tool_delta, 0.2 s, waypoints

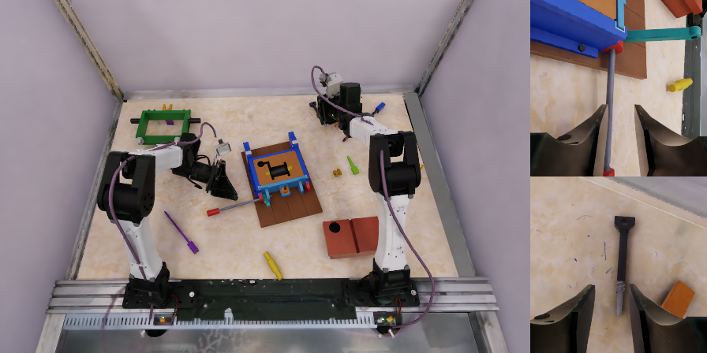R 176 883 763, -35 51 79, 91 -1 41, 31. L -122 885 444, 92 36 -14, 18 -72 -67, 25. Camera 945, -3 87 49, 100 3 0

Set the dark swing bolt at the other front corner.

R493508508495499502501 L500500500500500500501
